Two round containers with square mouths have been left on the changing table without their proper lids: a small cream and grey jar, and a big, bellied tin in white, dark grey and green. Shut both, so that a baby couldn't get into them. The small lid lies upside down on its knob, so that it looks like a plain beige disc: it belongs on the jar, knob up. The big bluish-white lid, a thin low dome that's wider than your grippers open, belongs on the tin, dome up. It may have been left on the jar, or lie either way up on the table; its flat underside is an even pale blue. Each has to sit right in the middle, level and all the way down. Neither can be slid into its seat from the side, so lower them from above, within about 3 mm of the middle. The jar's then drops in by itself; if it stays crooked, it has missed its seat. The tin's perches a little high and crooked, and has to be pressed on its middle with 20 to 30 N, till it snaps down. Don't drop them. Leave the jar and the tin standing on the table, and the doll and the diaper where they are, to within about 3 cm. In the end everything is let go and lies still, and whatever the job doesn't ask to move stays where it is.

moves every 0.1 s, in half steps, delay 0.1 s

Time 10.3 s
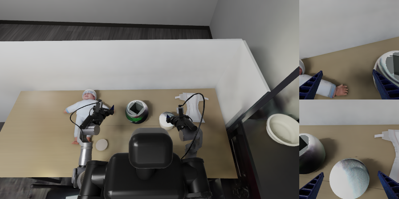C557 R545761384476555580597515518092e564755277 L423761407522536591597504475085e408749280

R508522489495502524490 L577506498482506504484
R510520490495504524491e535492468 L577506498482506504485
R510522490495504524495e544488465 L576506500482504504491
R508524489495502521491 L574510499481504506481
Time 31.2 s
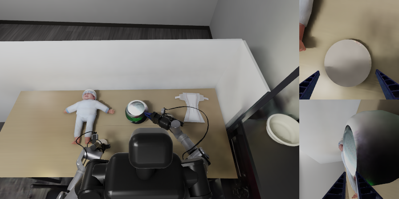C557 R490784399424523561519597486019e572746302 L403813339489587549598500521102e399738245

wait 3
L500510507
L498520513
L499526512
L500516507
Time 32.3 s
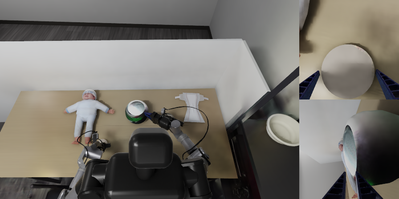C557 R490784399424523561519597486019e572746302 L403817343489586549598500521102e400740248

L498514506
L499512504
L502508501497500500479
L502504501497500500479
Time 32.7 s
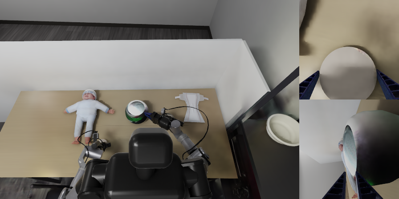C557 R490784399424523561519597486019e572746302 L402819344489586549598500521099e400741249

L502502501500500500487
L501502498500500500487
L501502496500500500487
L501502496
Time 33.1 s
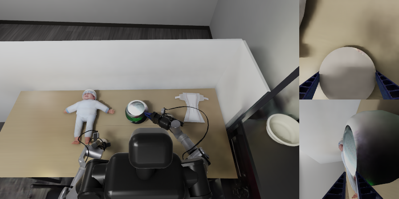C557 R490784399424523561519597486019e572746302 L403819345489586549598500521095e400741250

hold
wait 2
R502496497502498501500 L501476498501502491490
R505490493502498504500 L503452500504506483490
R509488491504498505500 L511438515508506486490
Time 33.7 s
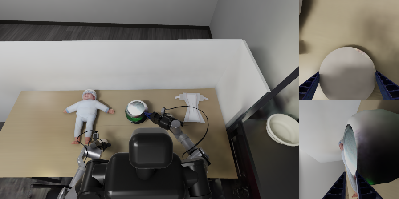C557 R490784398423522560518598487019e573747301 L404815344496587550598493519095e398739249

R507486490504498505500 L534444522509506484490
R507486490503498507500 L548446526507506483490
R507484490504498505506 L548454526506506485490
R507486490502498504506 L556458532508504486490
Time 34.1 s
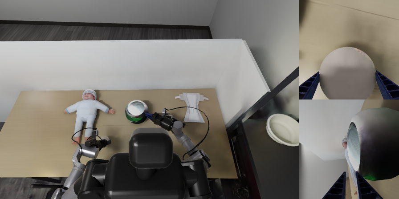C557 R491781396422518559515598490021e573747299 L413805348509584553597480515095e395736249

R507484490504496505500 L556460532506504487490
R506490495 L538474522504504491490
R507492497500500503500 L537476521504504491490
R506490492502498504500 L550472526504504488490
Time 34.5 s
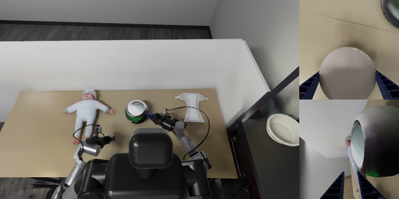C557 R492779395420515558513599492024e574748298 L421800352516582555595473513095e395738252

R509486491504496505500 L563464532506506485490
R506492495 L539476521504504491490
R505492496500500503505 L538476519504504491490
R506488492502498504505 L551470524505504486490
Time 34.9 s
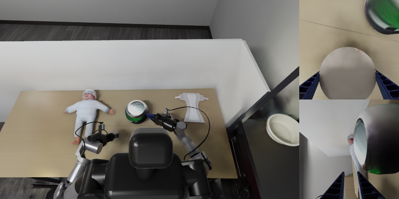C557 R493778393419512557510599493025e574748297 L430795356524579556593465509095e396739256

R509484491504498505500 L561462531507506483490
R508490496 L538476519504504491490
R506490495502498504500 L537478521504504491490
R506486492504496505500 L551470524506504485490
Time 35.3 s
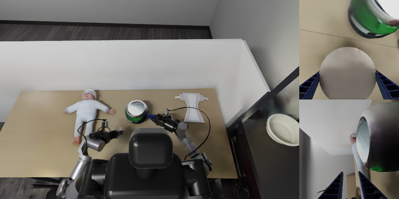C557 R494775391418509556508600495028e575749295 L440790360533575558590457506095e397741260

R510488493 L561464531507504483490
R506494495 L537478521504504491490
R506492495503498502505 L538478519505504489490
R506488492504498505505 L549472525506504485490
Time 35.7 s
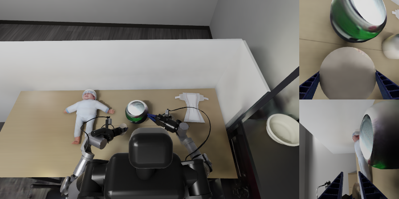C557 R496773390416506554506600498030e575749294 L450784365542569559585447501095e400744265

R509488491503498507500 L562464530507506480490
R505492493 L535476520504504488490
R505492496 L535478520505504489490
R507490493502498504500 L550470526507506483490
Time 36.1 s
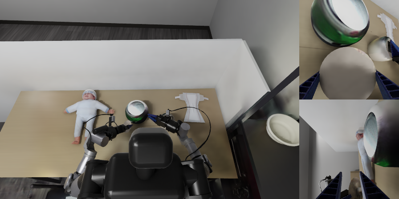C557 R497772388416503554503600498032e575749294 L460779369551562560579438497095e403746269

R509486491504496505500 L562464530508508479490
R507494497 L535478520505504486490
R506492495503498502505 L535478520506504485490
R509488491502498504505 L549470525508506479490
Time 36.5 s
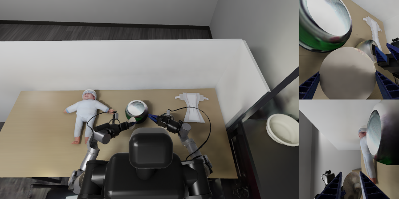C557 R498769387414499551500600501034e576749293 L470774373561552560570429491095e406748273

R509488491502498504500 L554468528508506479490
R510486490504498505500 L554468528507508476490
R511482488505498506500 L558466529509510470490
R509488491 L540478523508506479490
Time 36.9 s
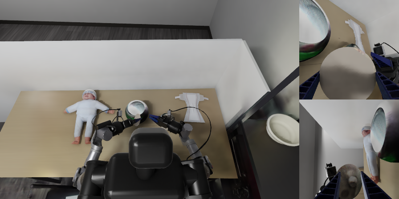C557 R500767384414495550496600503037e576749292 L482766378573535558554418482095e411750277

R507486490502496504505 L533482519507504480490
R507484490504496505505 L535478520507506476490
R510488493504498505500 L531482519506506477490
R509490491502498504500 L523486516505504479490
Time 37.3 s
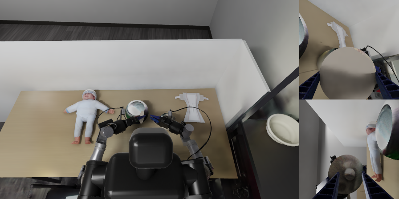C557 R501764382413491548493600505041e577749291 L489763381581521556539411476095e416752280

R507490493502498504500 L517486514506504482490
R506490495 L514490512504504483490
R506492495502498504500 L511492513505504486490
R505494496 L506496509503502492490
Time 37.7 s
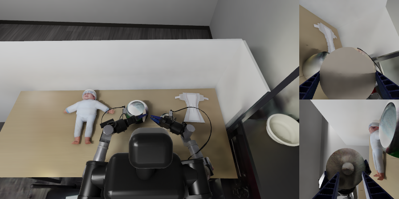C557 R502763381412489547491599506041e577749291 L493761383584510553528408472095e420753283

R506494499 L503494507503502490490e497496510
R505490496503498502500 L505492506506504485490e501498513
R507488493 L505500506506504485490
R508490496502500504500 L505498506504504483490
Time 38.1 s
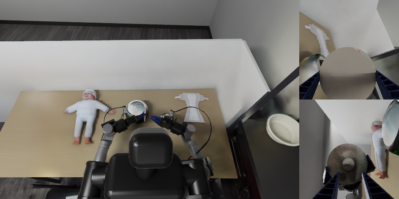C557 R503762380412487545489599508041e577749290 L494759383586500551519407468095e422753285

R505492496e495504497 L500496507503502490490
L498498506
L499496504e489496505
L498498503e489496505
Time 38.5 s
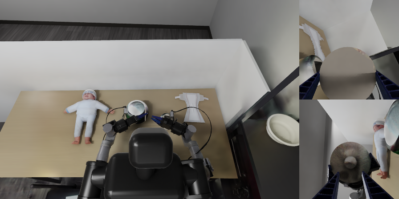C557 R503760379412485545488599508041e577750290 L495759384586493550512407467095e424754287

hold
hold
hold
hold
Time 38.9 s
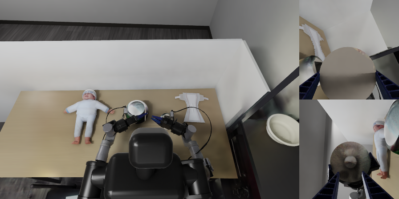C557 R503760379412485545488599508041e577750290 L495759384587494550513407466095e424753287

hold
hold
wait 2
R484498506
R473496510
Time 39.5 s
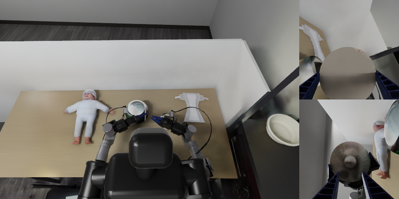C557 R503761380412485546488599508041e576750290 L495759384586494550513407466095e423753287

R469494510
R477496508
R481496506
R485498507
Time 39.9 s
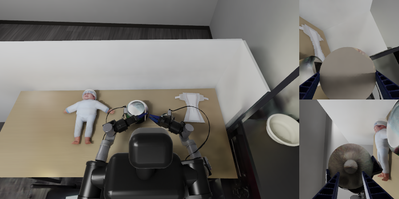C557 R498759381412485545488599509041e574750292 L495759384586494550513407466095e423753287

R485498507
R485500507
R487502505
R487502505
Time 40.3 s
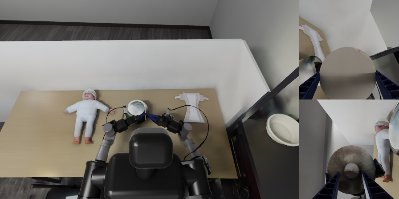C557 R496759383412485545487599509041e573750293 L495759384586494550513407466095e423753287

R489500505
R493500503500498500470
R497502500500498500470
R497502500500500500482
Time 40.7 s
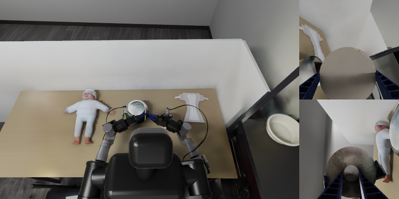C557 R495759383412485545487599509028e572750294 L495759384586494550513407466095e423753287

R497500500500500500487
R497500500500500500487
R498500499500500500487
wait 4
L503500500498500499514
L503500500498500499509
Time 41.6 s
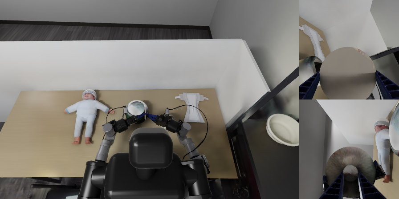C557 R495759383412485545488599508026e572750294 L495759384586494550513407466096e423753287

L501500498500500500507
hold
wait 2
R509502501 L490502490
R515502503 L481504482
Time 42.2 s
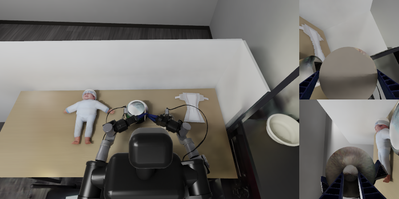C557 R494759383412485544487599509026e573750294 L495759383586494550512407466102e423753286

R531514508501500488490 L460508469
R540522509505498476490 L446508459
R527512507504498483490 L461506475
R515508506504498483490 L463504476e470494476
